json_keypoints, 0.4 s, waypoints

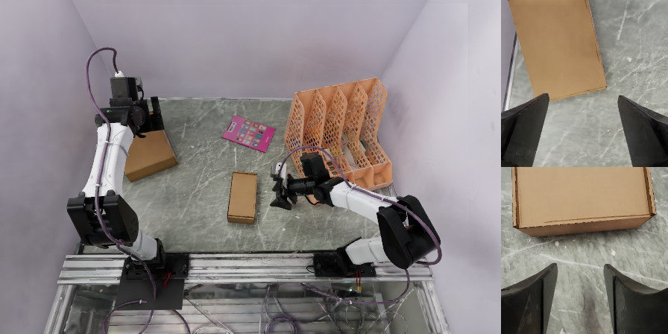R 226 -77 74, 13 83 -55, 99 -16 -1, 56. L 392 352 246, 69 15 -71, 21 -98 -1, 83. Camera -186 43 943, 52 -4 -85, -1 -100 4
{"right": {"points": [210.0, -176.2, 139.1, 188.0, -70.8, 73.9, 263.1, -82.9, 73.3]}, "left": {"points": [308.6, 333.8, 330.3, 402.3, 301.8, 245.1, 380.9, 402.7, 246.1]}}

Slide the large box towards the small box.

{"right": {"points": [209.9, -176.2, 139.0, 187.7, -70.8, 73.8, 263.1, -83.0, 73.2]}, "left": {"points": [319.9, 347.8, 338.5, 419.4, 333.2, 255.1, 381.0, 429.4, 256.7]}}
